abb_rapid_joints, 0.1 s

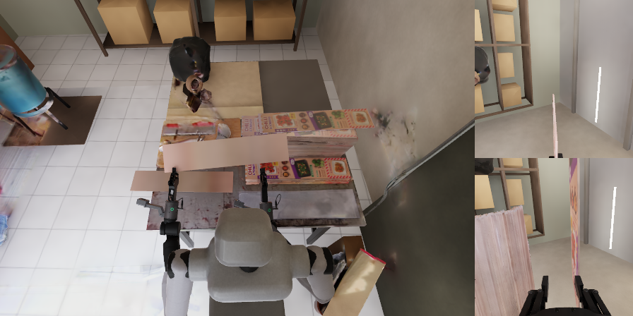R joints -17 18 -37 -123 -91 38 -17, 400 -85 235, 90 3 44, -44 -8 90, 34. L joints 30 12 -20 -127 -111 14 -19, 406 308 265, 87 -11 47, -47 1 88, 3. Camera -122 25 1222, 52 0 -86, -2 -100 -2
T_ROB_R: MoveAbsJ [-16.8,18.2,-37.0,-122.5,-90.9,38.1,-16.6], vmax, fine, tool0;
T_ROB_R: g_MoveTo 34.5;
T_ROB_L: MoveAbsJ [30.4,12.3,-19.8,-126.5,-110.5,13.7,-19.5], vmax, fine, tool0;
T_ROB_L: g_MoveTo 2.5;

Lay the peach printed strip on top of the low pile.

T_ROB_R: MoveAbsJ [-17.1,19.0,-38.5,-122.5,-94.9,39.3,-17.6], vmax, fine, tool0;
T_ROB_R: g_MoveTo 34.1;
T_ROB_L: MoveAbsJ [26.8,13.0,-16.5,-126.1,-106.8,11.9,-18.0], vmax, fine, tool0;
T_ROB_L: g_MoveTo 0.0;
